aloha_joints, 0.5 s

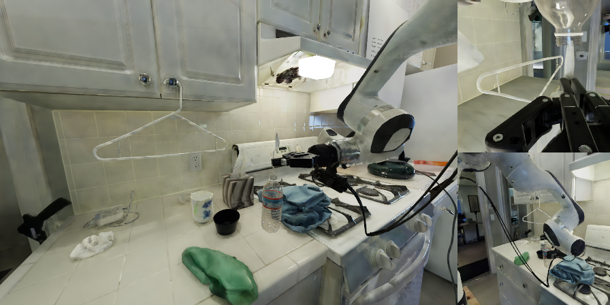R joints -18 12 -12 -135 91 95 -146, 554 -19 240, 55 83 -11, -83 55 0, 8. Camera 253 339 350, 84 -52 -16, -53 -85 -4
[-0.312, 0.218, -0.206, -2.347, 1.588, 1.666, -2.549, 0.09]

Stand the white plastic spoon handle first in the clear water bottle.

[-0.318, 0.261, -0.204, -2.332, 1.595, 1.651, -2.577, 0.00]
